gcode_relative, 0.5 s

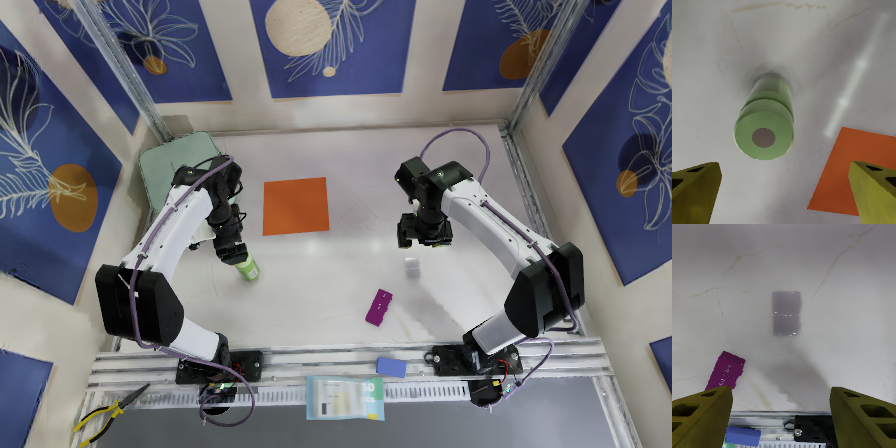R 237 -185 145, 1 1 -100, 0 -100 -1, 56. L 262 259 142, 2 2 -100, 96 28 2, 75. Camera -161 -7 925, 51 2 -86, -2 -100 -4

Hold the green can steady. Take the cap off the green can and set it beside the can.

T1 G91 G1 X0.5 Y-0.2 Z0.2 A0.3 B0.2 C0.0 S57.6
T2 G91 G1 X-0.3 Y0.1 Z-0.6 A0.1 B0.3 C0.1 S75.4
